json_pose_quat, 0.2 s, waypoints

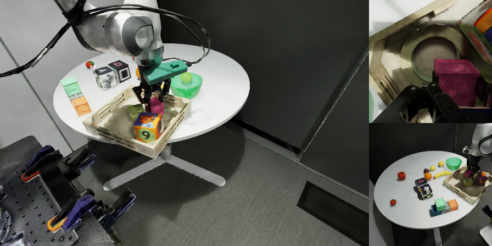R 548 26 73, -1 0 -100, -98 20 1, 48. Camera 206 -426 480, 55 50 -67, 66 -75 -2
{"arm": {"position": [0.548, 0.026, 0.073], "rotation": [0.003, 0.631, -0.776, -0.001], "gripper": 0.048}}

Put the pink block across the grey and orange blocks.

{"arm": {"position": [0.548, 0.026, 0.123], "rotation": [0.003, 0.632, -0.775, -0.001], "gripper": 0.008}}
